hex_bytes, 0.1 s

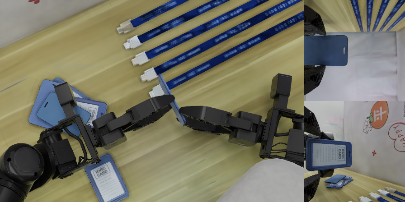R 52 875 158, -97 0 23, 0 100 0, 83. L 40 874 182, 90 0 44, 0 -100 0, 68. Camera 1020, 0 98 21, 100 0 0

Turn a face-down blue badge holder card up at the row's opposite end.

800800800800800800663800800800800800800648
